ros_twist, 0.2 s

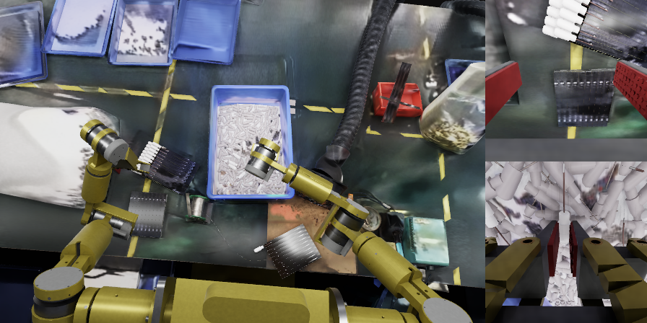R 537 -27 38, 25 2 -97, 15 99 5, 10. L 413 421 131, 1 0 -100, -2 -100 0, 83. Camera 79 30 1268, 34 1 -94, 8 -100 2

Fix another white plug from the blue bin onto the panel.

right_twist: {linear: {x: -0.014, y: -0.007, z: 0.074}, angular: {x: 0.00, y: 0.00, z: 0.10}}
right_gripper: {position: 0.007}
left_twist: {linear: {x: 0.000, y: 0.000, z: 0.000}, angular: {x: 0.00, y: 0.00, z: 0.00}}
left_gripper: {position: 0.083}
